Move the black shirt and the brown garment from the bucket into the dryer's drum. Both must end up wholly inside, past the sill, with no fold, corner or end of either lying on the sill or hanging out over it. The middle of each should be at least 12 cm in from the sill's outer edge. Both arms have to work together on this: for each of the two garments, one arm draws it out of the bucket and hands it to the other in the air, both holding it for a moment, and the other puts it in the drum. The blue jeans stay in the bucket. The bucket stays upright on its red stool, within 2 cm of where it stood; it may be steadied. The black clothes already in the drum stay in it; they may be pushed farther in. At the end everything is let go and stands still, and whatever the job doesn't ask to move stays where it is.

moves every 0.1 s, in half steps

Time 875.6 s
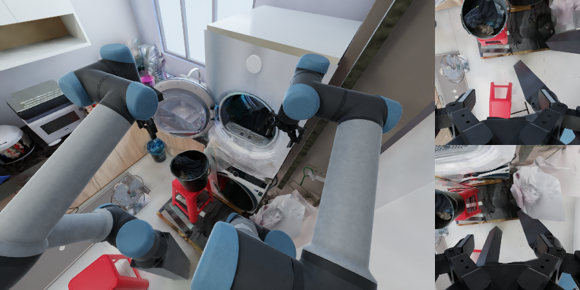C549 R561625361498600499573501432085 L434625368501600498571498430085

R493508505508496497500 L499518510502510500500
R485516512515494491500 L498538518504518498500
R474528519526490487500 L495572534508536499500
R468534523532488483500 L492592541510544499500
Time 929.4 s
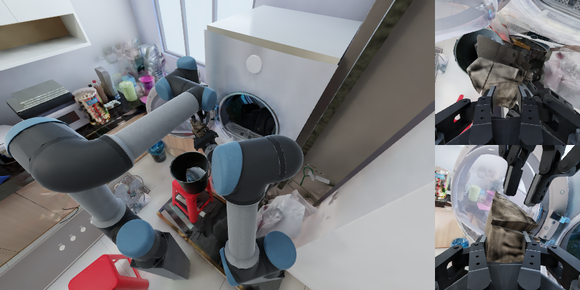C549 R482665411463521590583463543041 L479650415509600500595491471030

R502502500500500500460
R500500500500500500460
R498500500500500500461
R498500500500500500462
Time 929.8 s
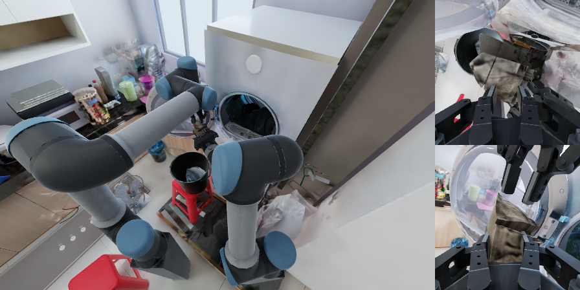C549 R482666411463521591583463542038 L478650415509600500595492471030

R498498498500500500463
hold
hold
hold
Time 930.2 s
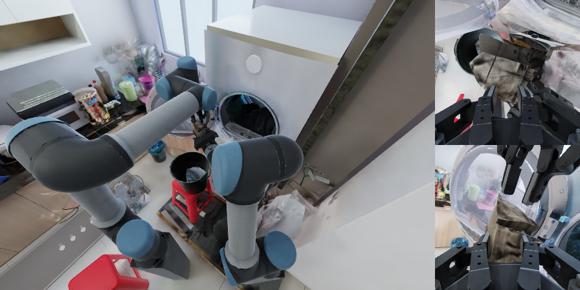C549 R482666411463521591583463542036 L478650415509600499595492471030

hold
L500492500500500500511
L500486502500500500511
L478456502500500500517
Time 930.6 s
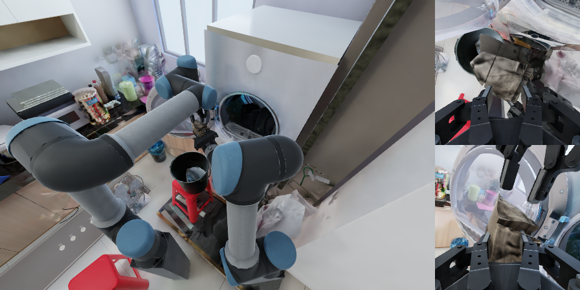C549 R482666411463521591583463542036 L478648415508600499595492471041

L456432499500500500507
R512498501504506504490 L411430489502500498522
R524498500505514511490 L382448478502500498516
R546498501508528519490 L368466470502500498529
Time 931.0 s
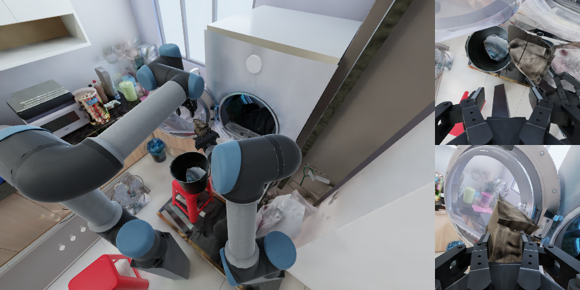C549 R484665411466518592585465538036 L464639413509600500595492471061

R560498500510536523490 L376474469500500500516
R574498502513544529490 L404484474500500500521
R580498502515548532490 L424488480500500500508
R582498502517550534490 L463494488500502500507
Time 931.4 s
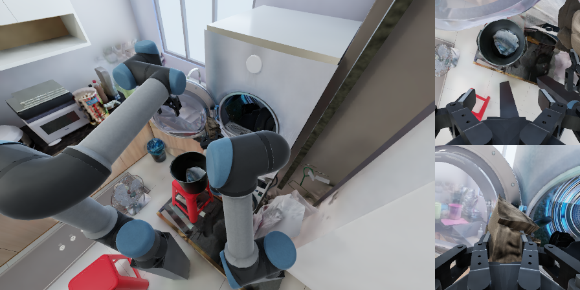C549 R498664411493505600598481508035 L444635409508600500596492472085

R584496503517550534490 L484496494
R584496503517548534490
R584494505516550536490
R590492525518544536490
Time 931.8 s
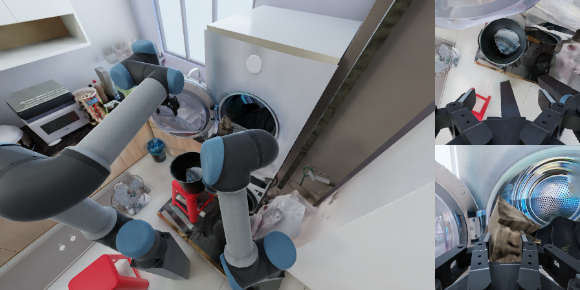C549 R514662412524496597597504476035 L443635409508600500595492471085

R596488546518540536490
R595486576519528530490
R589484592517520526490
R584484601518512524490
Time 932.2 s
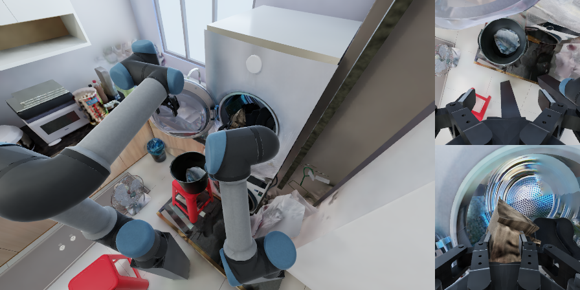C549 R530659425542491590588526462034 L443635409508600500595492471085

R584484601516510524490
R580486603514508524490
R578488604512508523490
R574490604510508523490
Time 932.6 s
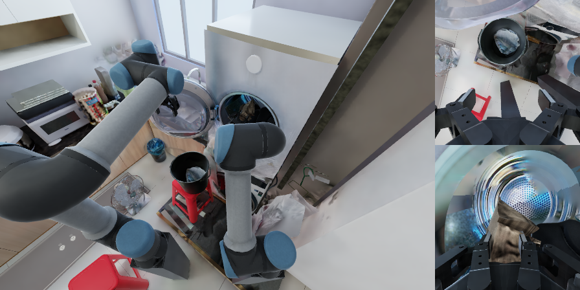C549 R543656441547490588582541460033 L443635409508600500595492471085

R572492604509508525490
R566500603506506523490
R564506603504506521490
R560512603500506516490
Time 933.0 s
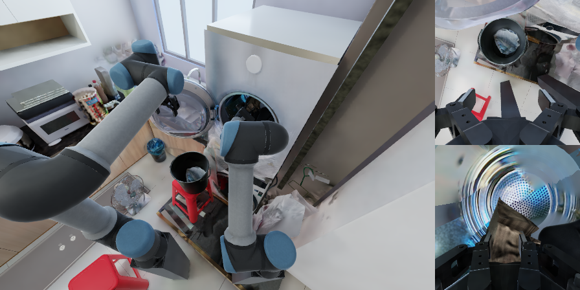C549 R554654460552494585574554459033 L443635409508600500595492471085

R558514602498506516490
R548524599494504517490
R543532595492504517490
R533540590488504517490
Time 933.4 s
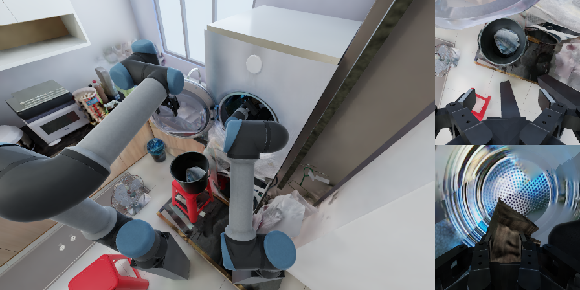C549 R563658480555503584565561455033 L443635409508600500595492471085

R527542587484504514490
R514546578478502514490
R507550569477500512490
R498548554475496507490
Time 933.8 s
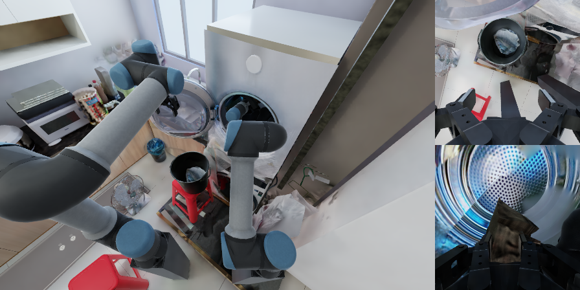C549 R565665492555516582560560448033 L443635409508600500595492471085

R493546546473494505490
R491538533474492501490
R491534527476492502490
R496520516486496501490
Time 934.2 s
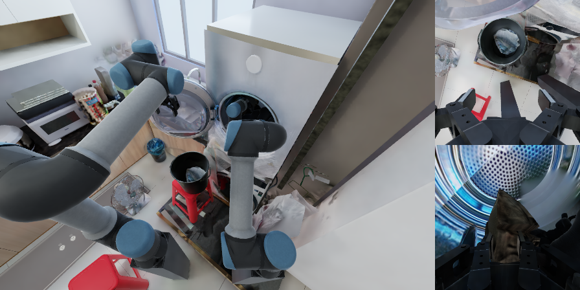C549 R562673499550532581562552441028 L443635409508600500595492471085

R501508508494500501471
R506498503500502500473
R504500502500500500474
R504500502500500500474
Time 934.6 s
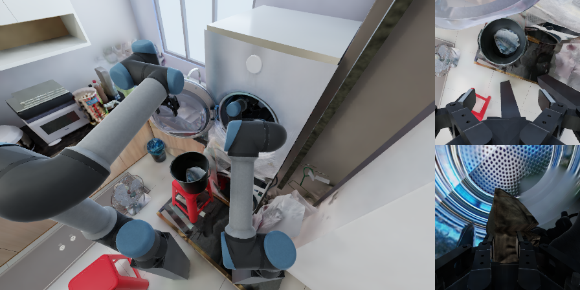C549 R562673500550533580562551440026 L443635409508600500595492471085

hold
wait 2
R500508502498498500490
R496516504494496497490
R494524503490494497490
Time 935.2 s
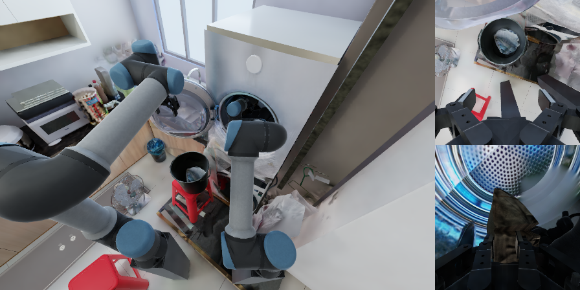C549 R562673500549534580563550441025 L443635409508600500595492471085

R494528503488494499490
R492530503488494499490
R500500500500500500490
R500500500500500500490
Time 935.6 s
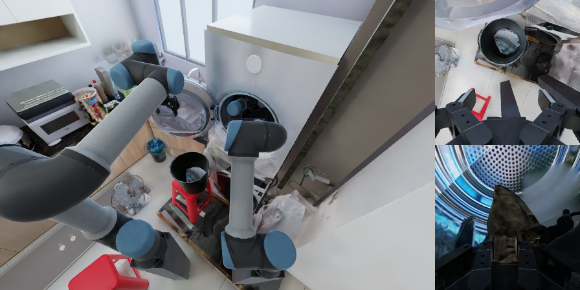C549 R561675501547536580565547441025 L443635409508600500595492471085

hold
R496510500
R500506500
R500506500
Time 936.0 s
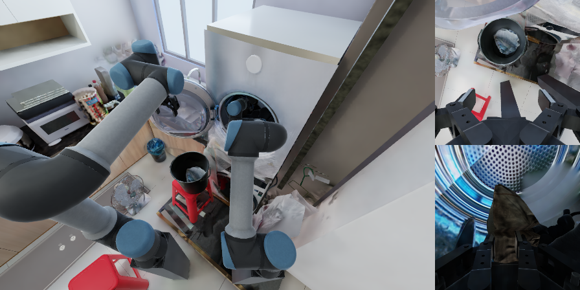C549 R561674501547536580565548441024 L443635408508600500595492471085

R500506500
R500506498
R500504498
R500504498
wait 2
R500504500498500500540
R500504500498500500540
R500504498500500500540
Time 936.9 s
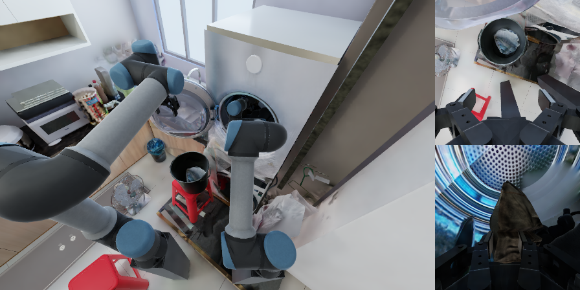C549 R561675501547537580565548440040 L443635408508600500595492471085

R500502498500500500540
R500500500500500500538
R500500500500500500525
R500498500500500500512
